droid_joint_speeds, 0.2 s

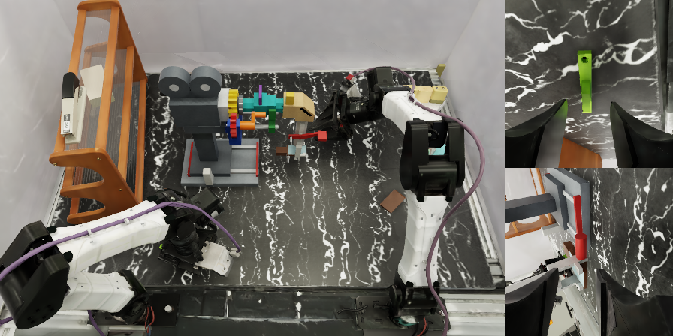R joints 2 129 98 -38 -59 23, 445 -136 97, 16 86 -48, -5 -48 -88, 37. L joints -47 72 39 -58 0 64, 131 208 36, -1 1 -100, -94 35 1, 41. Camera -172 -4 921, 52 4 -85, 2 -100 -4

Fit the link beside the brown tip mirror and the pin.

[0.00, 0.00, 0.00, 0.00, 0.00, 0.00, 0.57, 0.03, 0.03, -0.06, 0.10, 0.00, 0.03, 0.52]
